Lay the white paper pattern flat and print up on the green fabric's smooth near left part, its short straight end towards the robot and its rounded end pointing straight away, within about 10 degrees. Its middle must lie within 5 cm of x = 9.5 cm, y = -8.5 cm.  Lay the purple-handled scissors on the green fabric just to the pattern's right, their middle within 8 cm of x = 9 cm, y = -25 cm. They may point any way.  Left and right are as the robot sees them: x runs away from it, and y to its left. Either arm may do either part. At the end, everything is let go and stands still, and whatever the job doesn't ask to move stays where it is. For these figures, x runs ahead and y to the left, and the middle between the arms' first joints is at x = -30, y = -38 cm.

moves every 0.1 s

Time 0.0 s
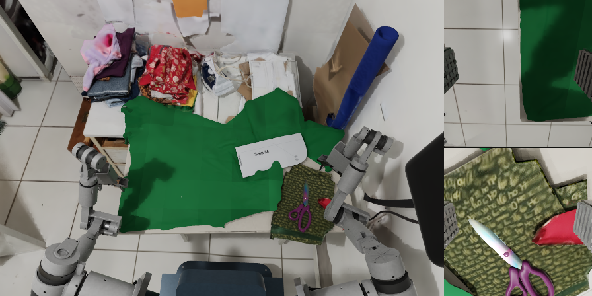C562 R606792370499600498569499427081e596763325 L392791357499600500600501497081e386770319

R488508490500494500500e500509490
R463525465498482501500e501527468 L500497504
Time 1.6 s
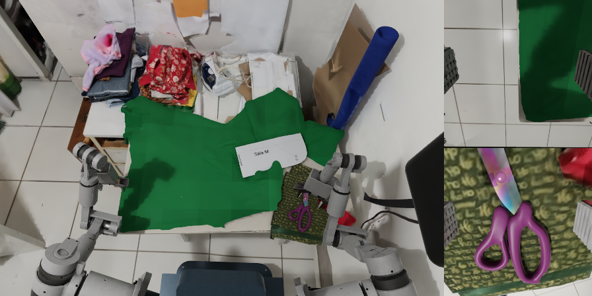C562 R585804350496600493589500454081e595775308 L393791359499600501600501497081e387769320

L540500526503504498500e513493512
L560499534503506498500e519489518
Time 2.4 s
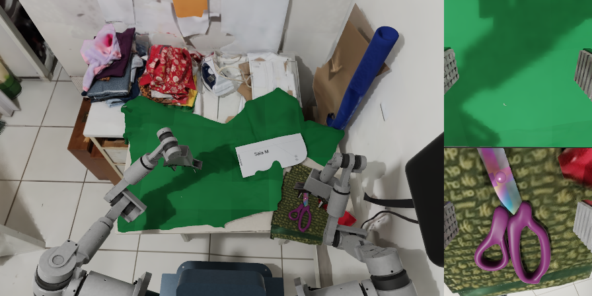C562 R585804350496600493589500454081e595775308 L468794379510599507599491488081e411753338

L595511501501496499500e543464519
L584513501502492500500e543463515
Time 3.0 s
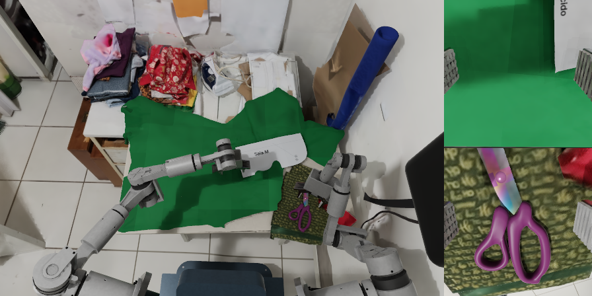C562 R585804350496600493589500454081e595775308 L511802382511598516599487510081e435732343

L528501517506490498500e523478500
L519499515504492498500e516484499
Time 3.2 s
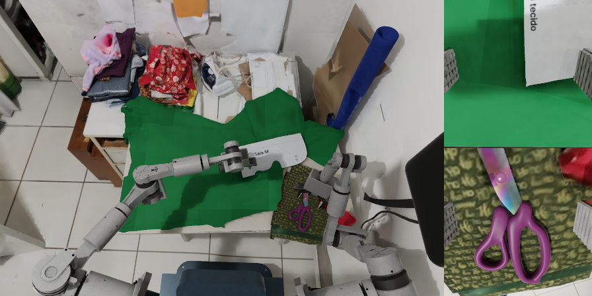C562 R585804350496600493589500454081e595775308 L517802385512597520597485517081e439728343

L510499510503495499500e510490499
L504499504e504496500
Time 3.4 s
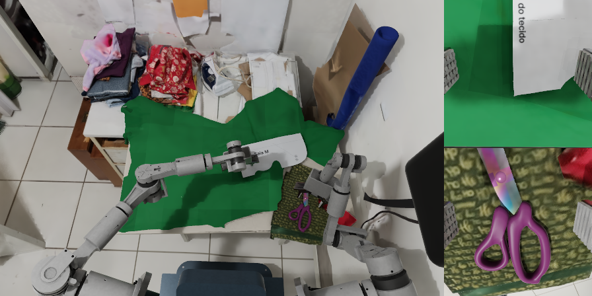C562 R585804350496600493589500454081e595775308 L518801387512597522597484520081e441726343

hold
hold
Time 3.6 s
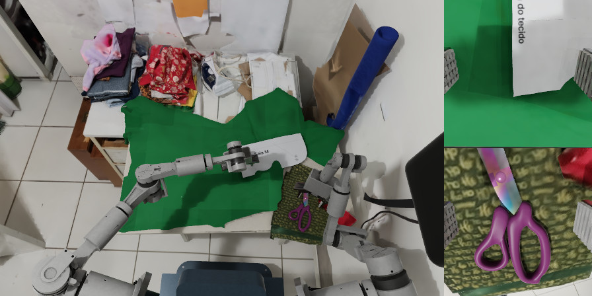C562 R585804350496600493589500454081e595775308 L518802387511597523597484520081e441726343

hold
hold
R500500500500500500476 L500499500500500500460
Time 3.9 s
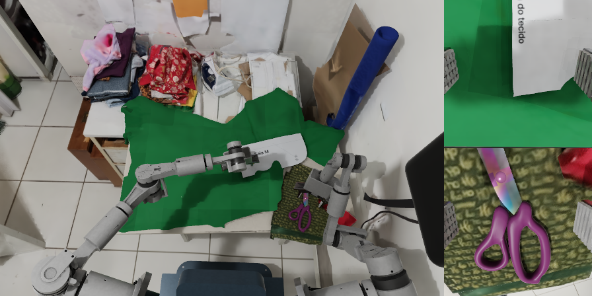C562 R585804350496600493589500454079e595775308 L518802387511597523597484520077e441726343

R500500500500500500476 L500499500500500500460
R500500499500500500482 L500500500500500500460
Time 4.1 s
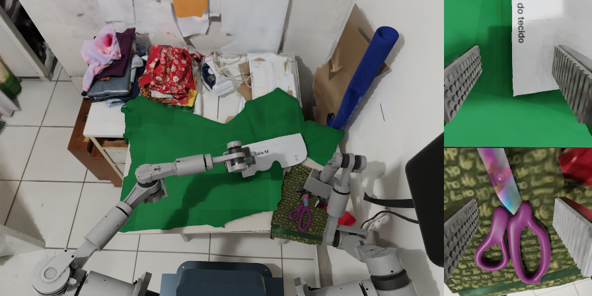C562 R585804350496600493589500454054e595775308 L518801387512597523597484519044e441726343

L500500500500500500479
R500500500500500500507e505500501 Le499495502
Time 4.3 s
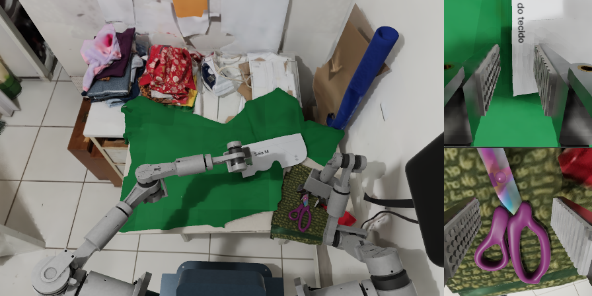C562 R585804350496600493589500454055e595775309 L519802387512597522597484519028e441726343

Re505499501 L500500500500500500506e500495502
hold
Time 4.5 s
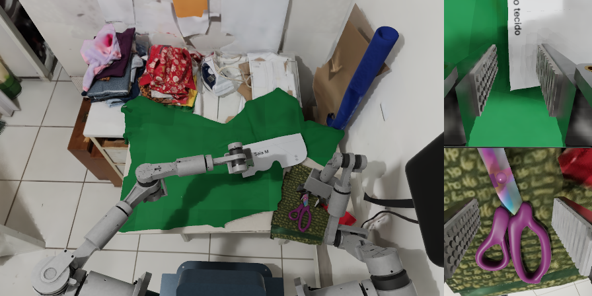C562 R585804350496600493589500454055e596775309 L519802386512597522597484519030e441725343

hold
hold
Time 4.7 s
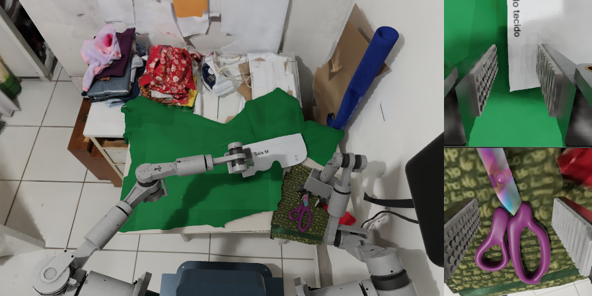C562 R585804350496600493589500454055e596775309 L519802386512597522597484519030e441725343

hold
L501505500e502501499
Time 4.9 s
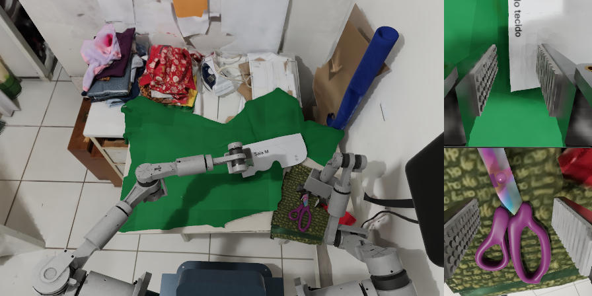C562 R585804350496600493589500454055e596775309 L519802386512597522597484519030e441725343

L503514499e504507495
L503516498e505509494
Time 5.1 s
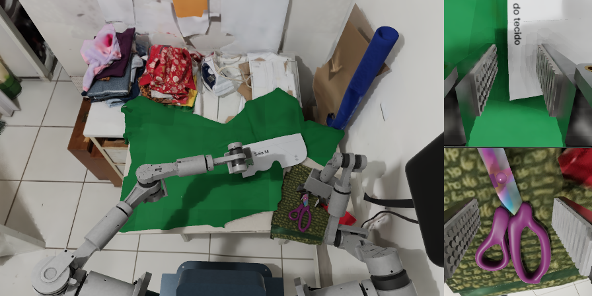C562 R585804350496600493589500454055e596775309 L519804387512597523597484519030e441726343

L502510497e503505497
L500503499
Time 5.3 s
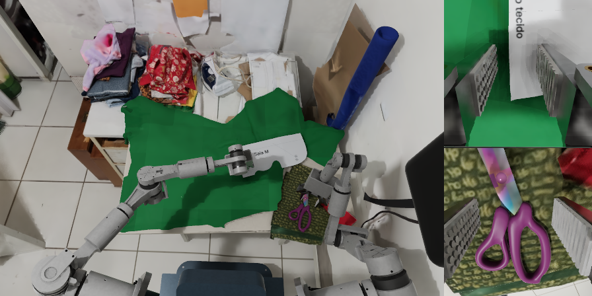C562 R585804350496600493589500454055e596775309 L519806386512597523597484519030e442727342

hold
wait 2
R498509499e499504493
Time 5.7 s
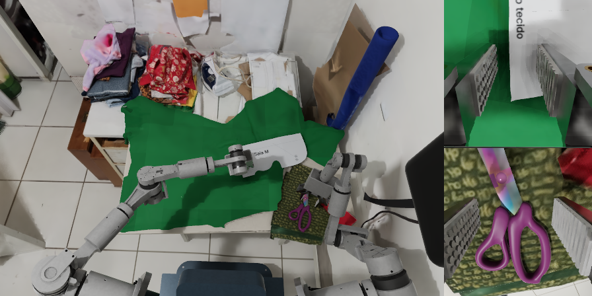C562 R585804350496600493589500454055e596776308 L519806387512597523597484519030e442727342

R495525496500499500500e497511481
R495528493e496512477
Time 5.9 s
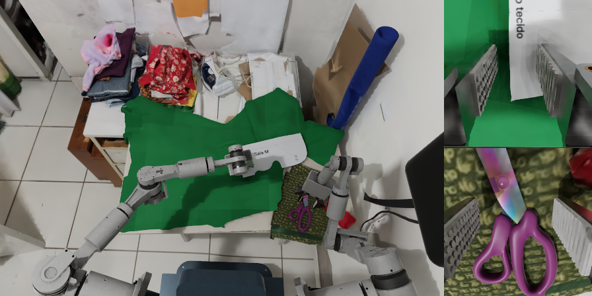C562 R584809350497600494589500454055e596778305 L519806386512597523597484519030e442727342

R497515494e498506488
R499504497
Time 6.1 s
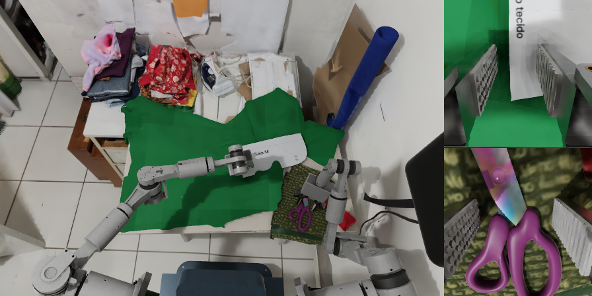C562 R584812348497600493589500454055e595779302 L519806386512597523597484519030e442727342

hold
hold
hold
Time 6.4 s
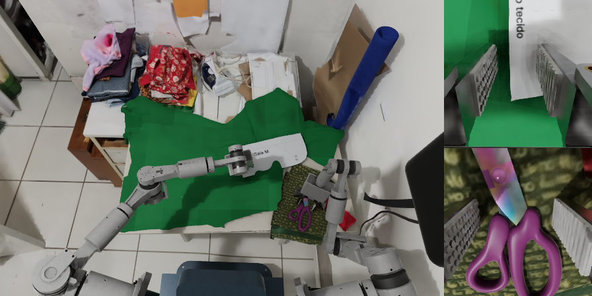C562 R584812348497600493589500455055e595779302 L519806386512597523597484519030e442727342

R500500500500500500460 L500500500500500500470
R500500500500500500460 L500500500500500500470
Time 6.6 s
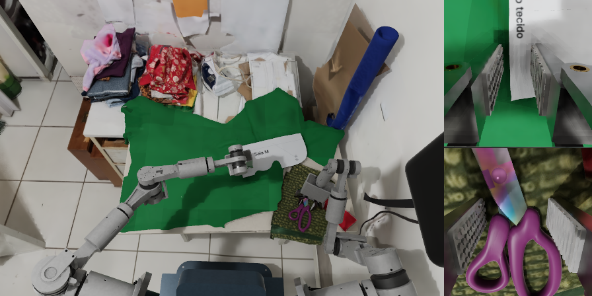C562 R584812349497600493589500455043e595779302 L519806386512597523597484519015e442727342

R500500500500500500460 L500500500500500500480
R500500500500500500463 L500500500500500500493
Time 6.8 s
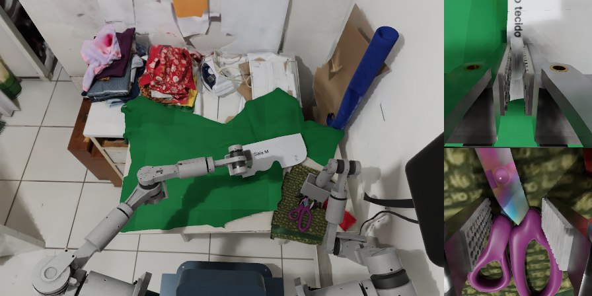C562 R584812349496600493589500455039e595779302 L519806386512597523597484519008e442727342

R500500500500500500463 L501499500500500500493
R500500500500500500463 L500500500500500500493
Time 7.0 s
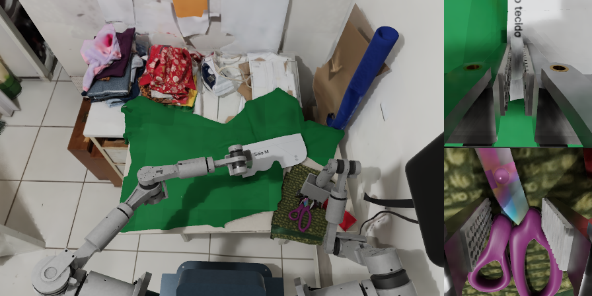C562 R584812349496600493589500455039e595779302 L519806386512597522597484519008e442727342

R499493502 L498492499
R497487503 L495485498
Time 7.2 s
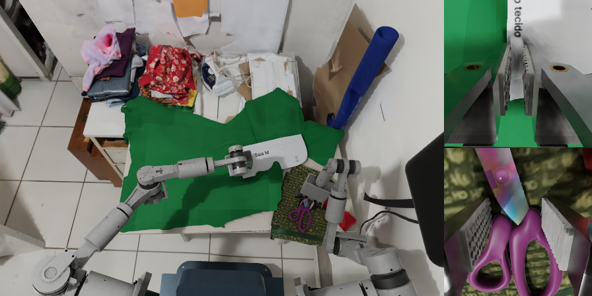C562 R583811348496600492589500455038e595778304 L520805385512597522597484519008e441727343

R491478510 L489476495
R485471516e500482530 L483470494
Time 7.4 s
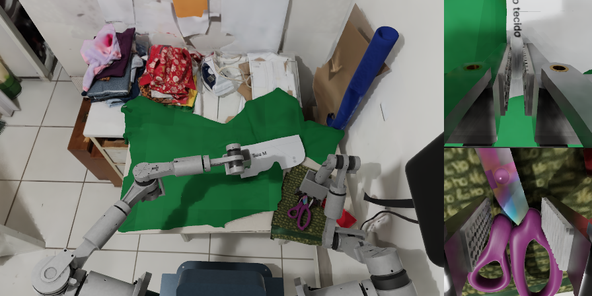C562 R581806351496600492589500454038e594776308 L517799384512597522597484519008e438725345

R490481512e503487521 L489481497e485485511
R499494505 L497494500e495489506
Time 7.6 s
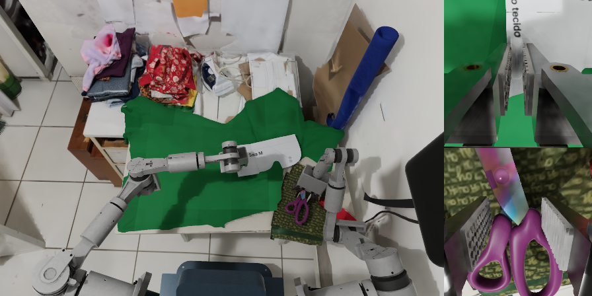C562 R579802353496600493589500455038e595773312 L515796384512597522597484519008e435723347

L499499502
hold
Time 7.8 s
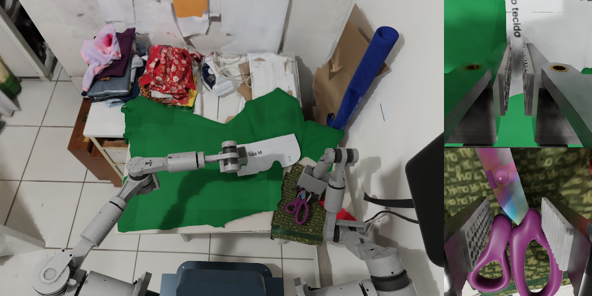C562 R579802353496600493589500455038e595773312 L514796384512597522597484519008e434722347

hold
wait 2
L497503496499499500493e499502500
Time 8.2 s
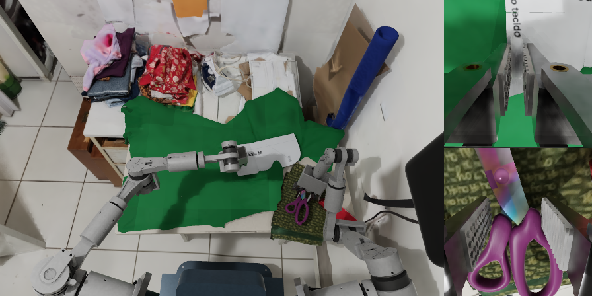C562 R579802353496600493589500455038e595773312 L514796384512597522597484520008e434722347

L491509483496497501493e496512498
L482517466493493502493e492524495
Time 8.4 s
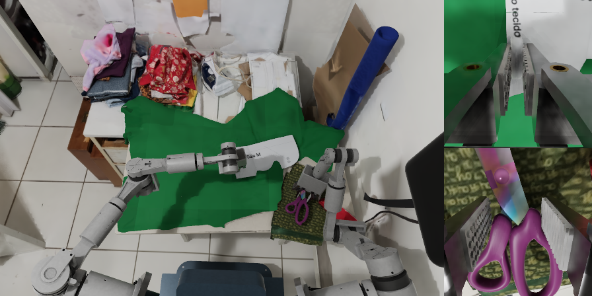C562 R579802353496600493589500455038e595773312 L511797380510598520596486524008e433725347

L474522453490489503493e486536491
L466522446489486502493e482544486
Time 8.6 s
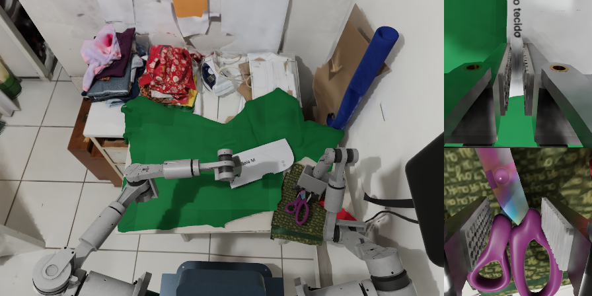C562 R579802353496600493589500455038e595773312 L505802370506599514594490534008e430733345

L459519444489482502493e477551481
L451515446490478502493e475555474
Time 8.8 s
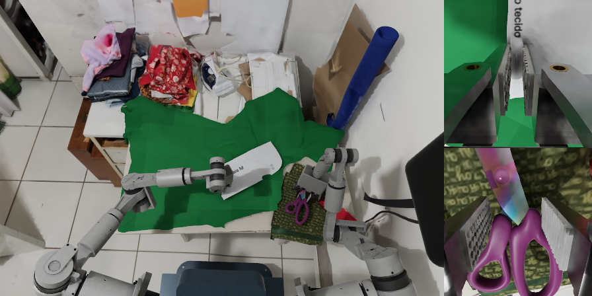C562 R579802353496600493589500455038e595773312 L495805359502600507588495548008e425744340

L445509451491474501493e473556468
L438506455493470501493e472554462
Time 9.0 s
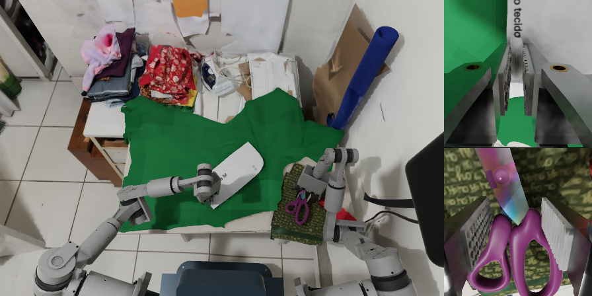C562 R579802353496600493589500455038e595773312 L482806349499600502576499565008e419755334

L433504460494466502493e473550457
L430503464495465503493e475544455
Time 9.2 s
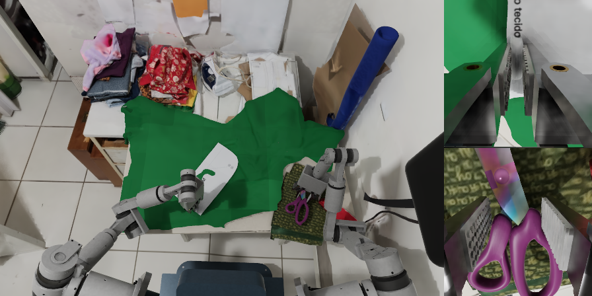C562 R579802353496600493589500455038e595773312 L467806342497600498556503583008e413765325

L430503465495466503493e477538455
L434503467496468503493e480531457
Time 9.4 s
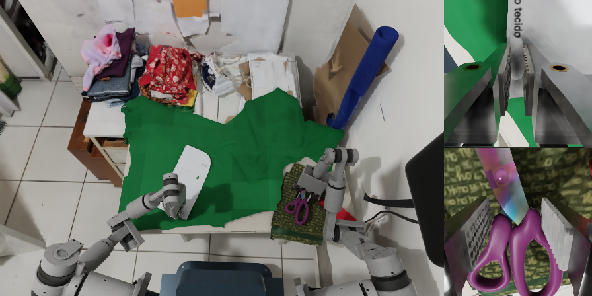C562 R579802353496600493589500455038e595773312 L452807335495600495534507594008e409772316

L443503470497471504493e484524463
L457502476497478503493e488516472
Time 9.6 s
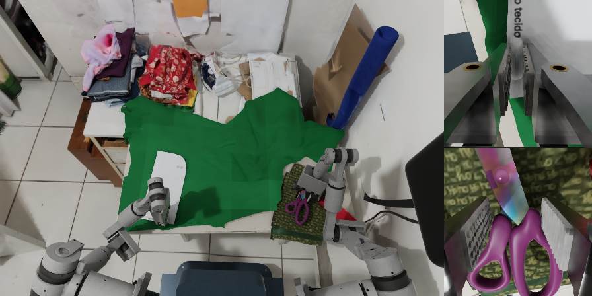C562 R579802353496600493589500455038e595773312 L440807330493599491515510598008e405777309

L475502484498488502493e493509483
L491501494499495501493e498503493
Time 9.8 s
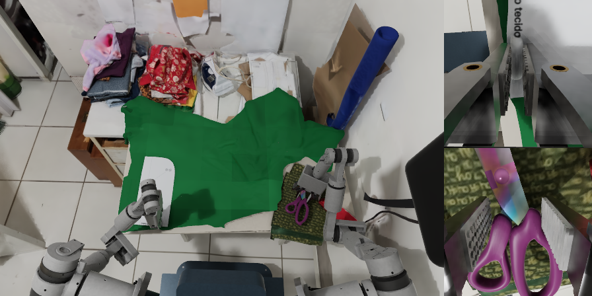C562 R579802353496600493589500455038e595773312 L436807327492599490507511599008e404778306

hold
hold
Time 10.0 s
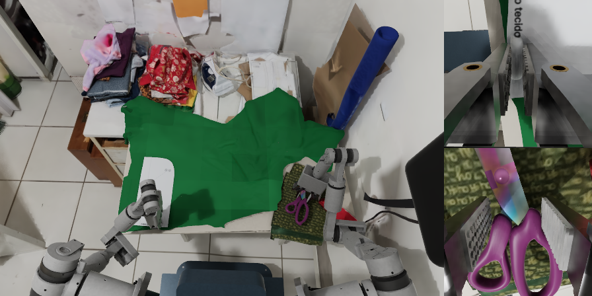C562 R579802353496600493589500455038e595773312 L436807327492599490507511599008e404778306

hold
hold
R496500502500499501490e499499501
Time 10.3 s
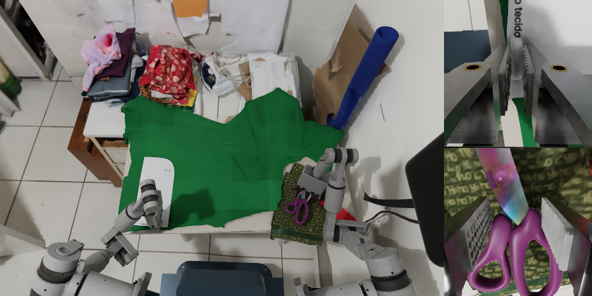C562 R579802353496600493589500455038e595773312 L436807327492599490507511599008e404778306

R485499507500497502490e495497505
R469498514501495503490e490493509
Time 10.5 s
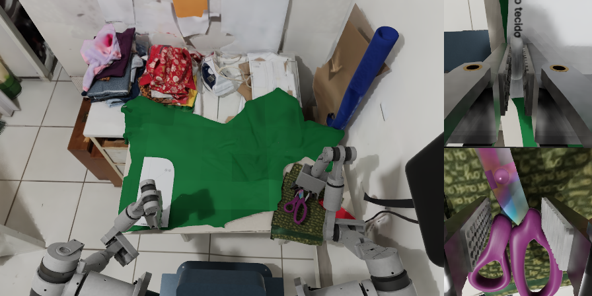C562 R576802355495600493590502457038e594772313 L436807327492599490507511599008e404778306

R453497519502493504490e485489513
R438496520502491506490e481485516
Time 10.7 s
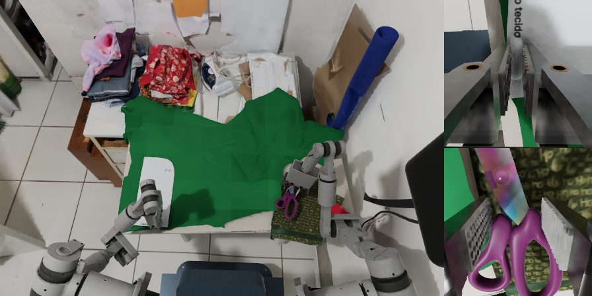C562 R565802360492599494592505462038e591770316 L436807327492599490507511599008e404778306

R425494518501490506490e477481519
R416493513500490506490e473477521
